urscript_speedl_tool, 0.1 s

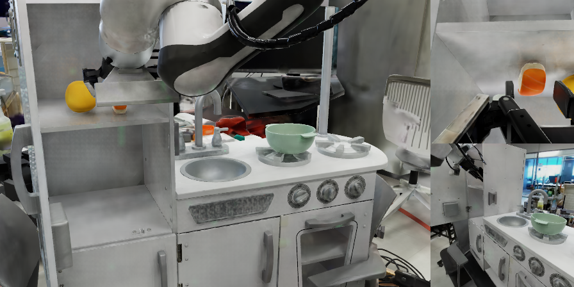R -187 183 901, -24 64 73, -95 1 -31, 48. Camera 376, 0 30 96, 100 0 0

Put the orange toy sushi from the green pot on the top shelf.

speedl(in_tool([-0.001, -0.002, -0.048, 0.00, 0.00, 0.00]), a=5)
rq_move(115)
